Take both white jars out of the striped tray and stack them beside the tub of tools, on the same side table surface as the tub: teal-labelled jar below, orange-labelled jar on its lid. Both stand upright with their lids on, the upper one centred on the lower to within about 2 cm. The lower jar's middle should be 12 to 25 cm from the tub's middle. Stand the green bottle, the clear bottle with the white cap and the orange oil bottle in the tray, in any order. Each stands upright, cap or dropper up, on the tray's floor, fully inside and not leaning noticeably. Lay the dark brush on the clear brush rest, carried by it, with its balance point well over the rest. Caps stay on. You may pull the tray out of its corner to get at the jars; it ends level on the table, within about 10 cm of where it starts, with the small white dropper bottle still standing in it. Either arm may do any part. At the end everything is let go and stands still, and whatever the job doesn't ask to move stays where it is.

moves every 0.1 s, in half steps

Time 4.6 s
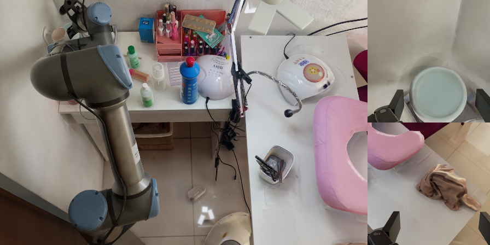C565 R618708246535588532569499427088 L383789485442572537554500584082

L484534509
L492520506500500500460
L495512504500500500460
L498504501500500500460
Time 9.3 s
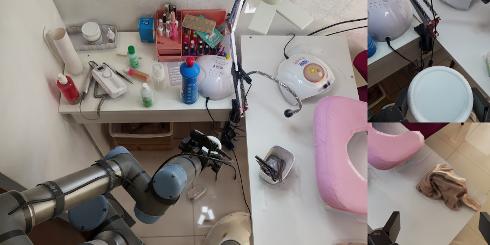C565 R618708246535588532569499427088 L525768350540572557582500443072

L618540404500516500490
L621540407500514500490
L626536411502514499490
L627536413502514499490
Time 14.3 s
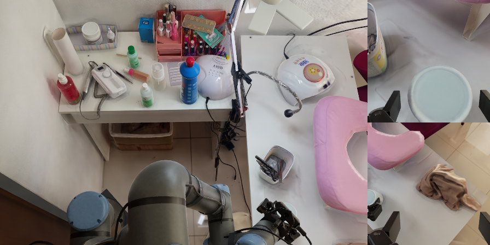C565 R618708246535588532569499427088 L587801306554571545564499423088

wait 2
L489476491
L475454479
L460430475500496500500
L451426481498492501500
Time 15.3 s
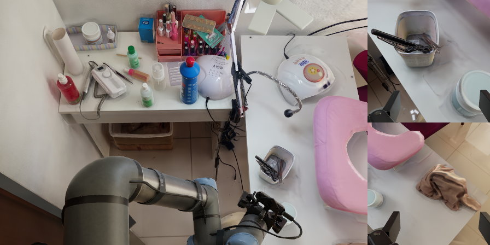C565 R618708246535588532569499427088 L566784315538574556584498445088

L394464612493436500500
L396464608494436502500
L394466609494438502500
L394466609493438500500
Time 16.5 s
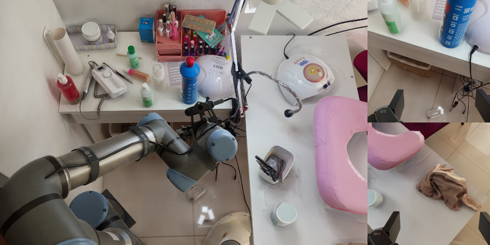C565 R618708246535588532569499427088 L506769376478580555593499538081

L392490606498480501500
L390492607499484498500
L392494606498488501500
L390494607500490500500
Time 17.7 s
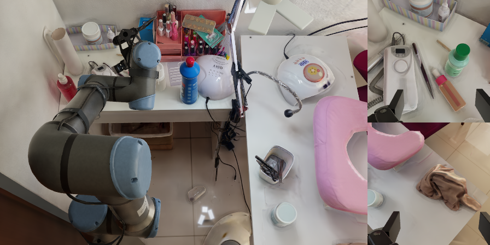C565 R618708246535588532569499427088 L447770436467582548583500556081

L399514613
L400516615500496500500
L400518615500496500500
L400520615
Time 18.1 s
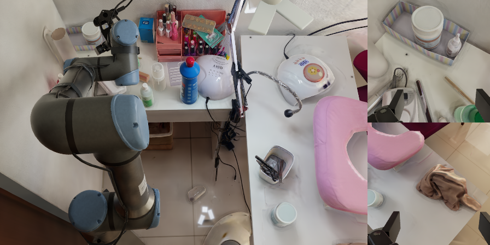C565 R618708246535588532569499427088 L429773457466582547581500559081

L402520611500496500500
L406520608
L424514590
L439514569499498498500
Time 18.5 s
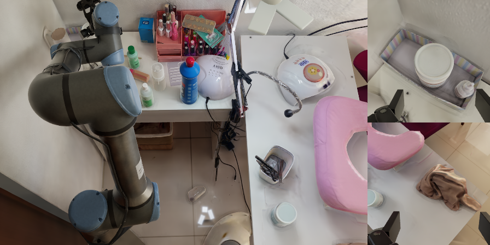C565 R618708246535588532569499427088 L414776474465582546580500560081

L469506535
L486504515
hold
hold
L493520510
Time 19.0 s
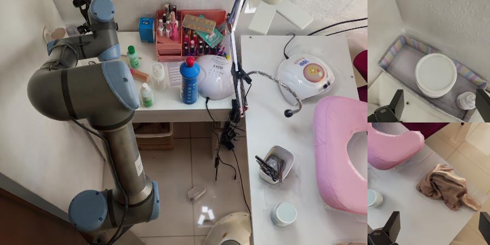C565 R618708246535588532569499427088 L410777479465582545580500561081

L485540521
L477554529
L477554529
L477550529
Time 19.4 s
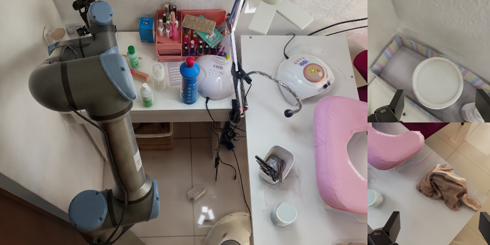C565 R618708246535588532569499427088 L406787484465582545580500561081

L480548527
L484538522
L487530517
L493514510500500500460
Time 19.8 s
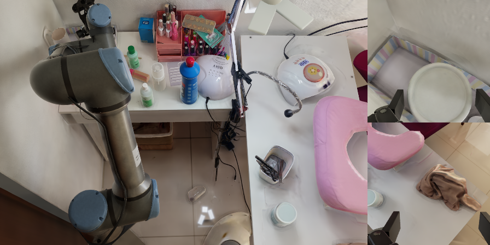C565 R618708246535588532569499427088 L403793487465582545580500561081

L496506505500500500460
L498500501500500500460
L498502501500500500460
L498502501500500500460
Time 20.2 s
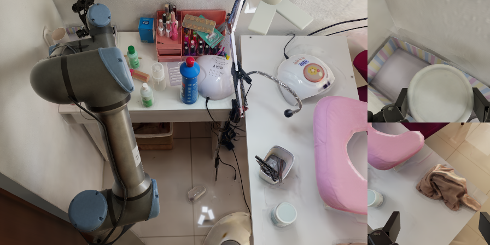C565 R618708246535588532569499427088 L403793488465582546580500561072

L500502500500500500460
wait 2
L500470500
L500438500
L512396489500502500490
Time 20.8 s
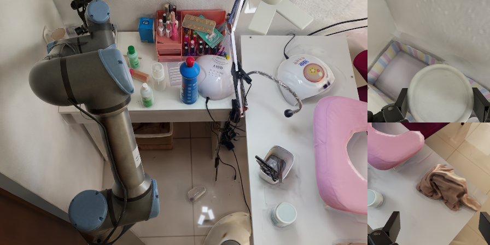C565 R618708246535588532569499427088 L403788487465582545580500560072

L522380476501504502490
L551378448501510502490
L570390427501512502490
L591406407502520499490
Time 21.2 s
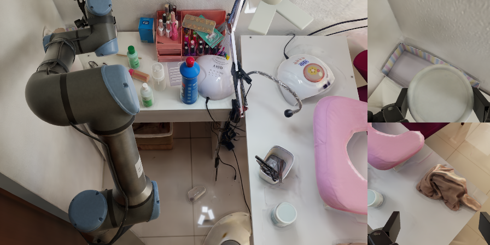C565 R618708246535588532569499427088 L412768477468582547583501556072

L594418402502524499490
L601440394500532500490
L604452392501536502490
L608462390500538500490
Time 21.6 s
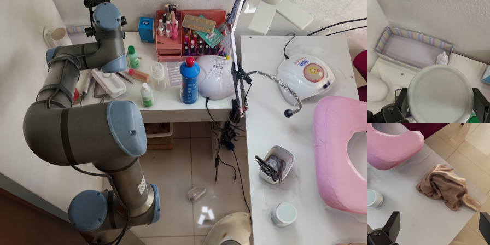C565 R618708246535588532569499427088 L431758458478582552593501538072

L608460390502538499490
L606464388502536499490
L606468388503538500490
L608472387501536502490
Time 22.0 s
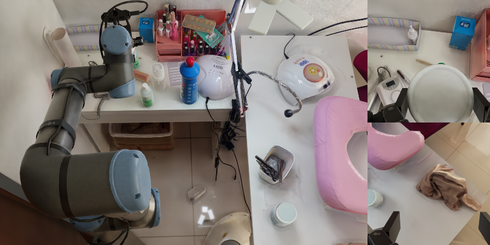C565 R618708246535588532569499427088 L448752440490582556598500518072

L608474387500536500490
L607480385500534500490
L607484385502534499490
L608492384500532500490
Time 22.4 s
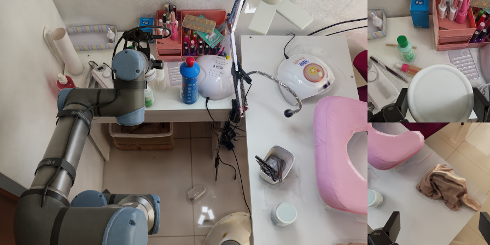C565 R618708246535588532569499427088 L470749416504582557600500493072

L608494384500532500490
L607500382500530500490
L607502382502530499490
L606506384502528499490
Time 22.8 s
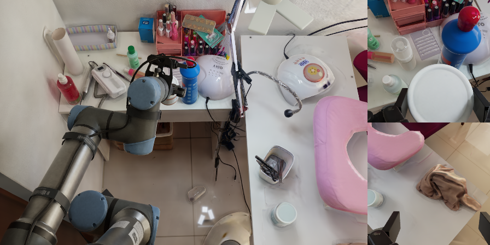C565 R618708246535588532569499427088 L490749395515582555596500474072

L606508384500528500490
L606510384500528500490
L607512385500526500490
L608512387502524499490
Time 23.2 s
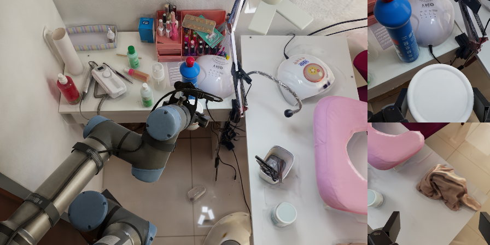C565 R618708246535588532569499427088 L509752373524582551590500457072

L610512390502524499490
L612514392500524500490
L613516393500522500490
L617516395500520500490
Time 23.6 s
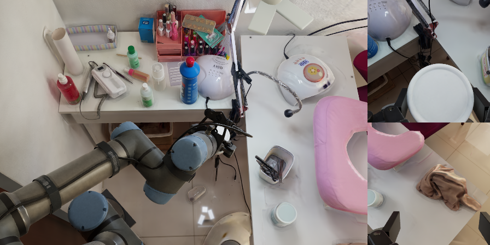C565 R618708246535588532569499427088 L527754356531583547584500446072

L618516397502518499490
L620516400502518499490
L619518401502518499490
L620520403500518500490
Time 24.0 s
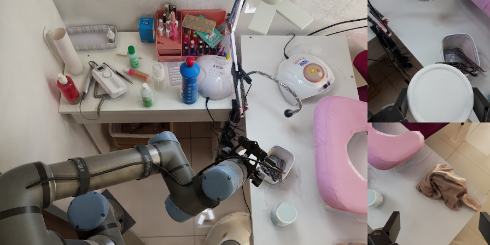C565 R618708246535588532569499427088 L549758337536582544577500436072

L620520403500516500490
L623520403500516500490
L621520402502516499490
L618524407502514499490
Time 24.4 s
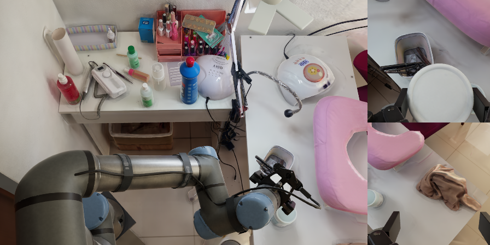C565 R618708246535588532569499427088 L574763317541582539569501427072

L612528409500514497490
L574548441499510498490
L540566466
L510570493
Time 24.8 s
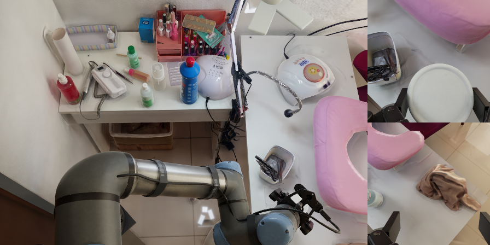C565 R618708246535588532569499427088 L587773307544582537565500424072

L504562495
L500538500
L500524500
L500506500
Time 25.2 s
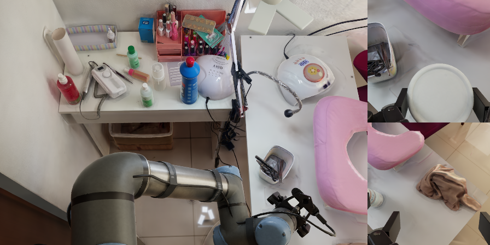C565 R618708246535588532569499427088 L587780306544582537565500424072

hold
hold
hold
L502498499500500500516
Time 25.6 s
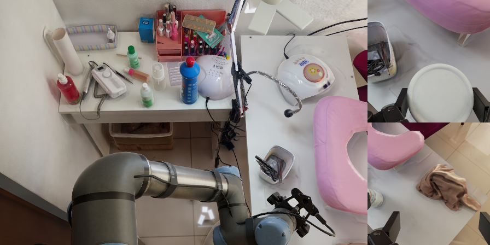C565 R618708246535588532569499427088 L587781306543582537565500424072

L500498500500500500516
L490472490500500500516
L480444483502500499512
L464422481502496499500
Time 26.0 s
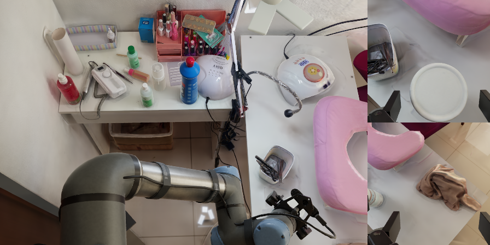C565 R618708246535588532569499427088 L584774305544582537565500424088

L456422487502492499500
L429442532504470499500
L409464571507452500500
L390484607510438500500
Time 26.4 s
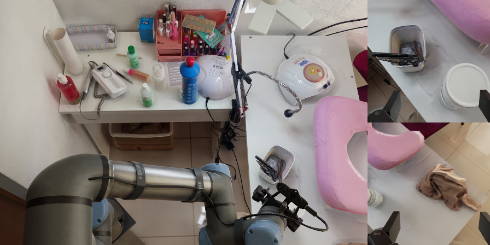C565 R618708246535588532569499427088 L571765312535580548579502439088

L389488613510438500500
L389492616510436500500
L389492613510434500500
L389492613512436499500
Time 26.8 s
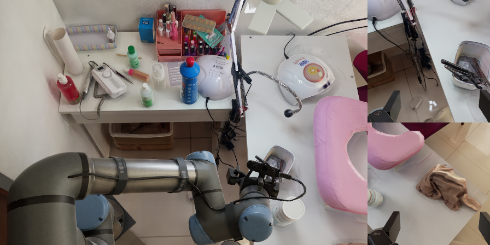C565 R618708246535588532569499427088 L550763333512577563597505476088

L388492614512440499500
L389494616509446499500
L390494614507450500500
L390496614506458498460
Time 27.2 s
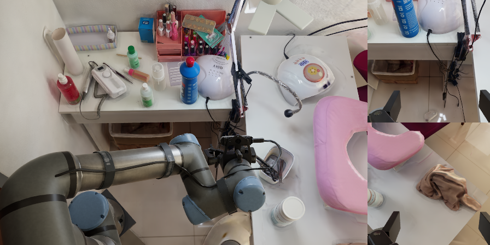C565 R618708246535588532569499427088 L530762354489573568599505511088

L390496614507462500460
L392498616504470499460
L394498616503474500473
L394500616502482499487
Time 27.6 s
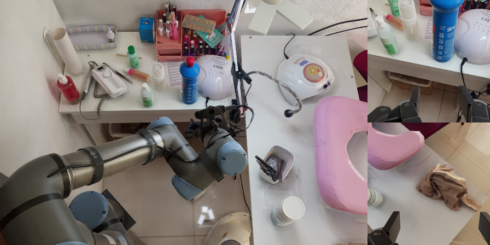C565 R618708246535588532569499427088 L510761376477571567595503530046

L397500617503486500500
L397502617501494502500
L400504617500496500500
L400510617500496500500
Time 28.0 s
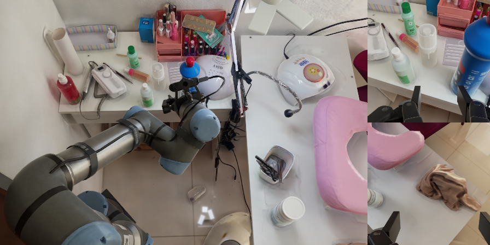C565 R618708246535588532569499427088 L491761397473570566594503535045

L401514619500492500500
L403520622501488502500
L406524625502486499500
L410530625503480500500
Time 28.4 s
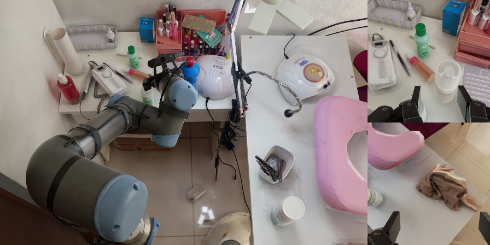C565 R618708246535588532569499427088 L476764417469569565591503541045

L413534625503478500500
L419540623503472500500
L421542622504470499500
L437540600504472499500
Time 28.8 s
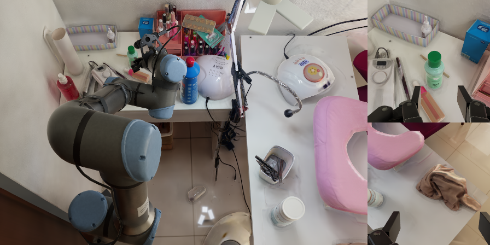C565 R618708246535588532569499427088 L460771440458568561583502555045

L450534581504478499500
L475520540502488499500
L489508518
hold
